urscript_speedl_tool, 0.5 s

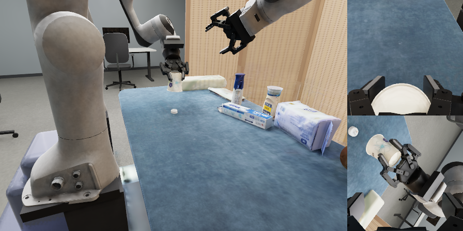R 146 34 759, -57 47 67, -61 -79 4, 85. L 14 197 894, 16 60 -78, -98 -1 -20, 46. Camera 375, 0 39 92, 100 0 0

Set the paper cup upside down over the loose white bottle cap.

speedl(in_tool([-0.001, 0.000, 0.005, 0.04, 0.07, 0.02]), a=5) # right
rq_move(1) # right
speedl(in_tool([-0.025, 0.005, 0.017, 0.00, -0.12, -0.01]), a=5) # left
rq_move(117) # left
